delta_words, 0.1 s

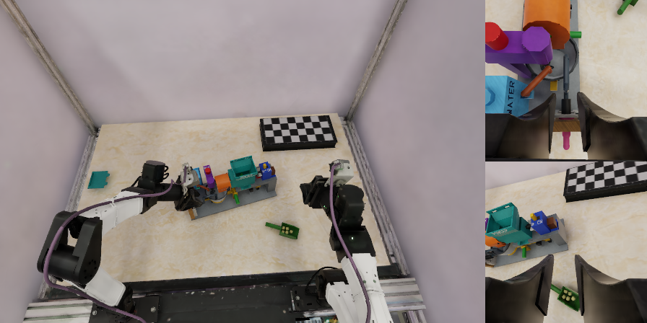R 201 757 427, -25 30 92, 94 30 16, 32. L -156 883 447, 83 49 25, 30 -2 -95, 32. Camera 983, 0 83 56, 100 0 0

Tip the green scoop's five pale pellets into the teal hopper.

R tipaway 0 open 1 L left 3 up 4 near 1 tipaway 1 open 1
